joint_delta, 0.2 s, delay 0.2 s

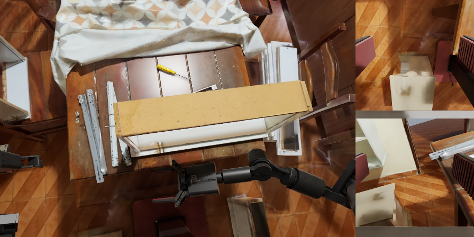R joints -86 69 63 -118 80 35 -38, 249 74 120, 2 96 -29, 96 -10 -25, 86. L joints 51 71 -97 -113 -49 142 -51, 372 471 127, 0 -1 -100, 4 -100 1, 86. Camera 259 60 994, 23 -12 -97, -15 -99 8

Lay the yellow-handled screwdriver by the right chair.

R452450504497556448462500
